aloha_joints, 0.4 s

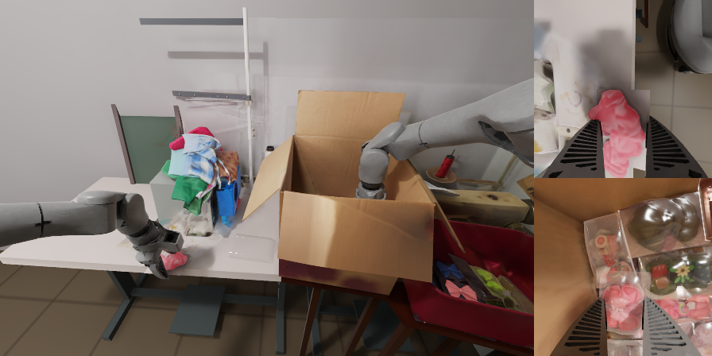R joints 55 -30 -147 -62 0 40 49, 564 -339 71, 0 -18 -98, 40 90 -17, 62. L joints -26 72 105 -104 -3 27 -46, 531 350 4, 24 -3 -97, -97 9 -24, 75. Base. Camera 48 28 662, 84 -3 -53, -3 -100 1
[-0.452, 1.248, 1.834, -1.817, -0.048, 0.476, -0.808, 0.63, 0.961, -0.521, -2.566, -1.081, 0.001, 0.695, 0.856, 0.51, 0.000, 0.000, 0.000]

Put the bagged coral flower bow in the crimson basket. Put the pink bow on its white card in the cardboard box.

[-0.466, 1.275, 1.836, -1.857, -0.046, 0.485, -0.836, 0.59, 0.983, -0.527, -2.568, -1.120, 0.005, 0.676, 0.868, 0.48, 0.000, 0.000, 0.000]
